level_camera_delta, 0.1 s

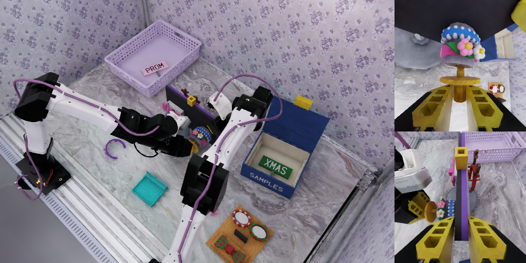R 52 884 639, -54 69 47, 67 2 74, 18. L -37 952 579, 67 72 17, 68 -52 -51, 18. Camera 1057, 0 82 57, 100 1 0

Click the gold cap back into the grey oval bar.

R500498501501500499499 L497501496499503501482
